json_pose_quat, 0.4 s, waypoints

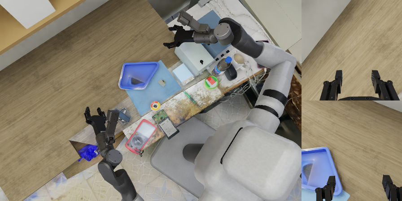R 471 -334 225, 80 21 -57, 25 -97 0, 72. L 571 125 187, 78 -46 -43, -62 -45 -64, 46. Camera 288 112 1173, 9 -16 -98, -84 -54 1
{"right": {"position": [0.471, -0.334, 0.225], "rotation": [0.058, -0.879, -0.112, -0.460], "gripper": 0.072}, "left": {"position": [0.571, 0.125, 0.187], "rotation": [0.065, -0.666, 0.519, -0.532], "gripper": 0.046}}

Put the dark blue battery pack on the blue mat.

{"left": {"position": [0.555, 0.099, 0.164], "rotation": [0.102, -0.553, 0.697, -0.446]}}
